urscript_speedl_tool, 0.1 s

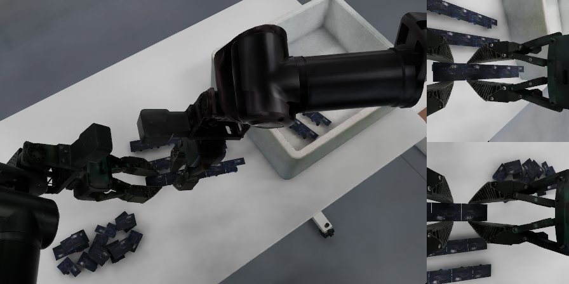R -75 749 306, -41 91 -10, -23 0 97, 26. L -116 753 297, 71 68 16, 22 0 -97, 26. Camera 834, 0 89 46, 100 0 0

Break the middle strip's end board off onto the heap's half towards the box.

speedl(in_tool([0.016, -0.009, 0.008, 0.03, 0.03, -0.02]), a=5) # right
rq_move(255) # right
speedl(in_tool([-0.027, -0.003, -0.033, 0.00, 0.00, 0.00]), a=5) # left
rq_move(255) # left
